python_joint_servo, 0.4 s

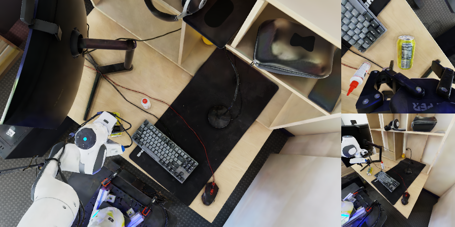R joints 16 -4 17 -155 11 161 -21, 377 245 141, 12 13 -99, -68 73 1, 88. Camera 466 -44 1226, 12 8 -99, 55 -83 0
arm.servo_j([0.279, -0.062, 0.304, -2.707, 0.184, 2.818, -0.359])
arm.gripper.move(0.088)

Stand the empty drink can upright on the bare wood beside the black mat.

arm.servo_j([0.303, -0.074, 0.291, -2.828, 0.266, 2.990, -0.460])
